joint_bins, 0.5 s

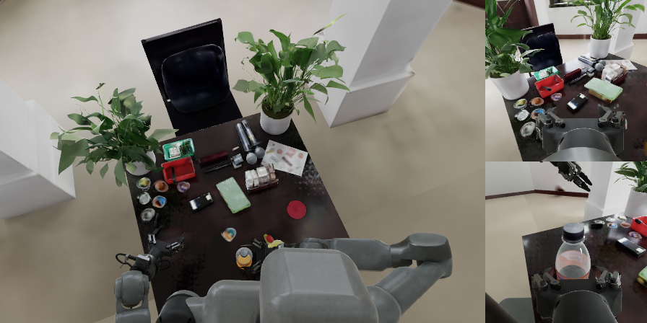R joints -6 36 -81 120 40 -8 -5, 217 80 135, 1 82 -57, 100 0 1, 84. L joints 117 -70 -73 -136 -23 33 33, 289 341 239, 78 -20 -60, -26 -97 -1, 89. Camera 27 60 1423, 43 2 -90, 3 -100 -1

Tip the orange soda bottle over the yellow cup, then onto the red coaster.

129 127 129 130 129 127 128 138 128 128 128 128 128 128 128 255
